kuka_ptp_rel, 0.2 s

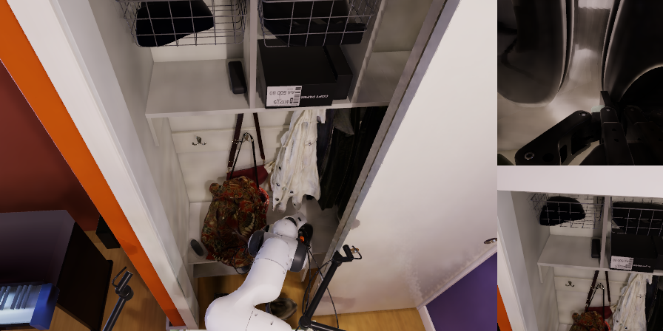R joints -22 95 2 -64 0 189 -6, 670 -261 67, 45 -16 -88, 28 96 -3, 6. Camera -241 8 1720, 64 -2 -77, -3 -100 0

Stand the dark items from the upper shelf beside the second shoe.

PTP_REL {A1 -0.28, A2 -0.07, A3 0.29, A4 -0.31, A5 -0.36, A6 0.42, A7 -0.31}
GRIP(0.0)
